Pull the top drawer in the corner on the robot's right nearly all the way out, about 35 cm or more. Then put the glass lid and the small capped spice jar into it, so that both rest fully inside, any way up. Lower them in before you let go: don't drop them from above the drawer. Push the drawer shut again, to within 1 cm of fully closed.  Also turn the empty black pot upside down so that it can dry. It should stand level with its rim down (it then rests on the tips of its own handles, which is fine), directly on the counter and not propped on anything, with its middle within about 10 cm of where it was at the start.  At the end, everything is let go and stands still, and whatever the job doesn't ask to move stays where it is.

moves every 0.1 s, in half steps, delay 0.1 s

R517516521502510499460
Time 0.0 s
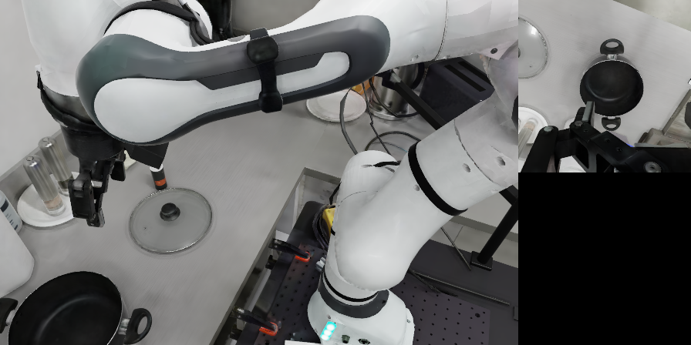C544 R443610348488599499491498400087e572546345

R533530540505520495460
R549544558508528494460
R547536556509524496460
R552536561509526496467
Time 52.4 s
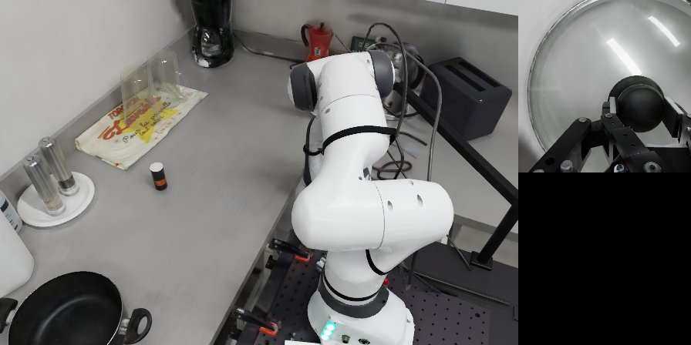C544 R580776457509597478412497452046e542611435

R523508506505496497517
R523508506505496497517
R521506506505498497511
R515504504
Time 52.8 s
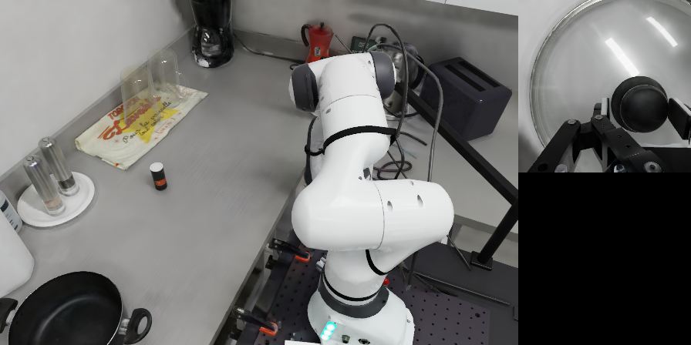C544 R582777458510597480413498451063e543612435

R508502502
hold
hold
hold
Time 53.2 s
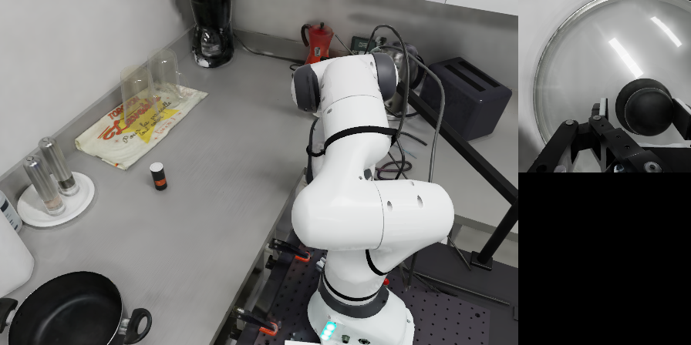C544 R582777458510598481413499451063e543612435

hold
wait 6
R488464497493490494500
R479430492484480490500
R451394491471472492500
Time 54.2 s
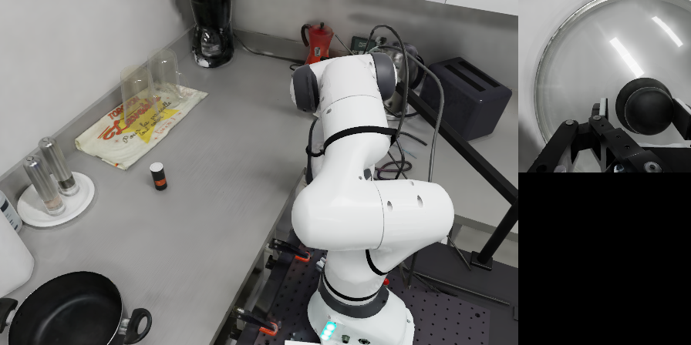C544 R583776459513597480415501447063e539610435

R421364487461468500500
R399350484457474505500
R425380478467486506500
R431382470467488506500
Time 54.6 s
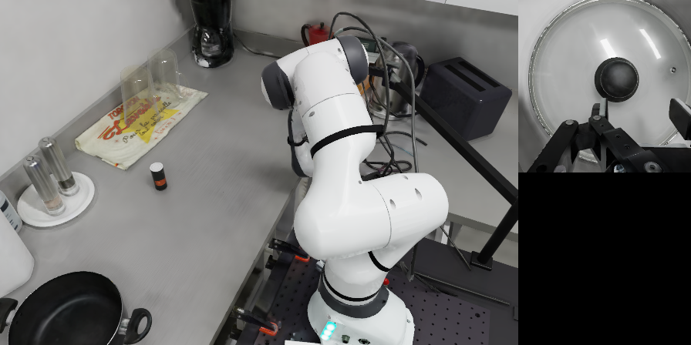C544 R568758462517593467426490434063e524601430

R424392457470498503500
R405390452473506499500
R397404452483516495500
R398418448490522491500
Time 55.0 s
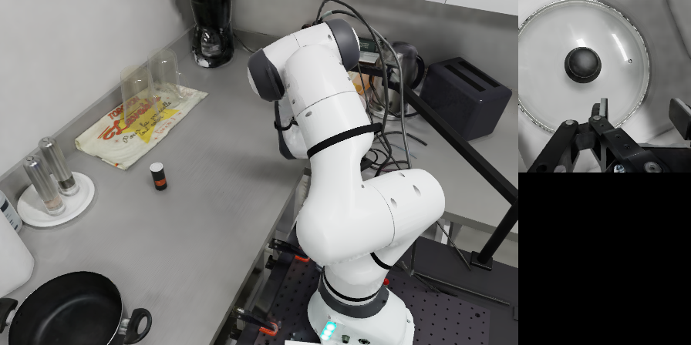C544 R556748460515590458426482435063e518593426

R407430445495526488500
R437446448496522491500
R438448451496524491505
R434448454498528491505
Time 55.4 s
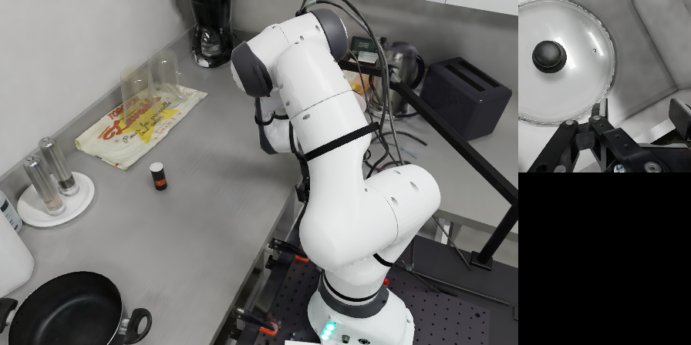C544 R542742456515589457419487443066e511586420

R423446455500532492500
R436450460500526494500e491448463
R432448461498526493500
R427448464498530493500
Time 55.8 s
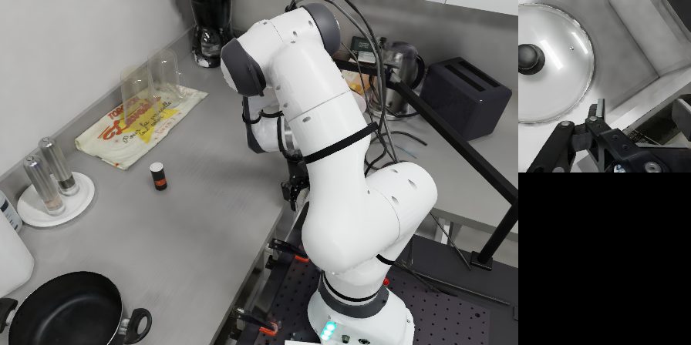C544 R533739455514590458413491451068e508582416

R416448466498532493500
R430454467497528495500
R427454471495528495500
R424454476495530495500
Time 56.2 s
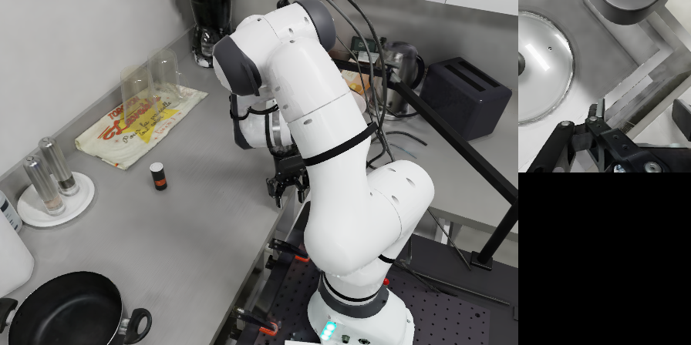C544 R522735454512590458408494462068e505579412

R414450480495534495500
R430456484495528495500
R428456491493528496507
R424458499493530496507
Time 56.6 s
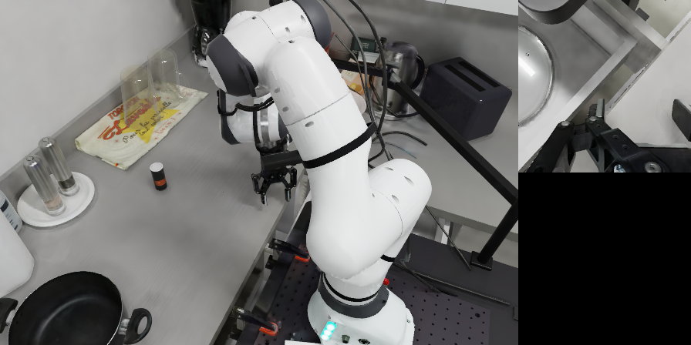C544 R510731453508590458404496473070e503577408

R416456505493532496505
R432462501493526496500
R428462500493528496500
R423462501491530496500
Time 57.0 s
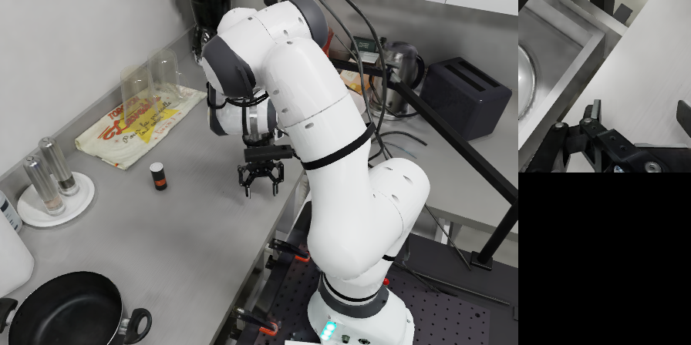C544 R499727456504590457401497486075e501577407

R414458504491532496500
R431464503491526496500
R431464505493528496500
R430464508493530494500
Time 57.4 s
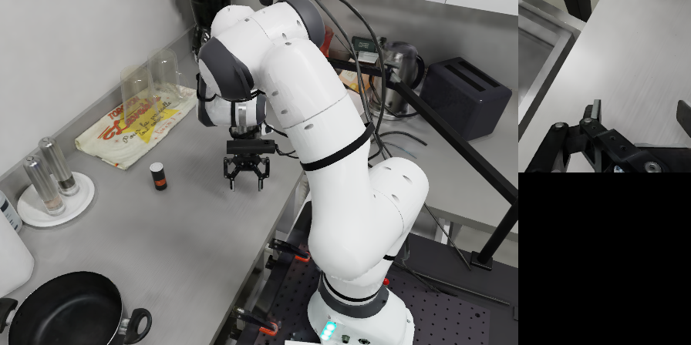C544 R488723459498590456400497498075e500577406

R420462512491534494500
R436468506491526494500
R439466513493528494505
R439464519493532494505
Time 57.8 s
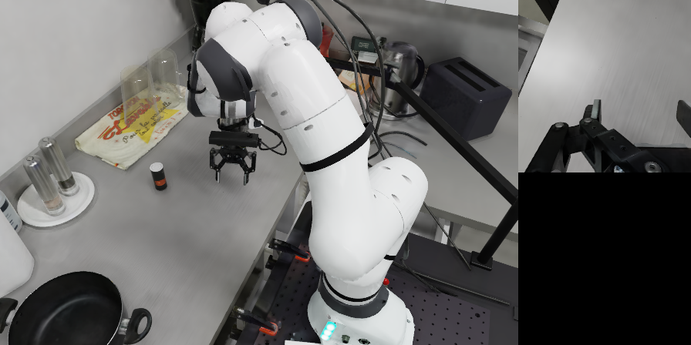C544 R477719462493590457401498512075e499577405

R433460526495536495505
R426462528495538495500
R421466525498536493500e496504499
R417470524498536491500
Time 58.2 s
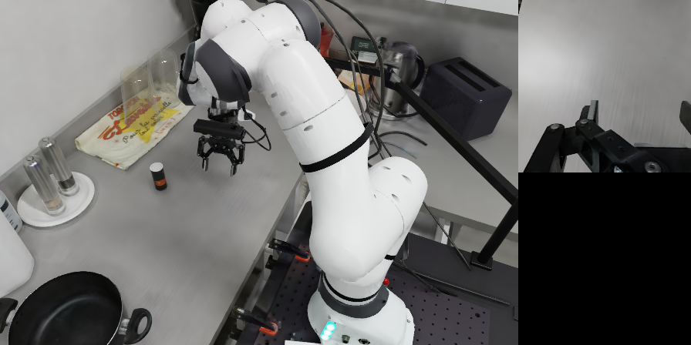C544 R466713469486591461404497529080e498577405

R439480513498528493500
R435486512500526492500
R431492511503526490500
R417494516505528489500
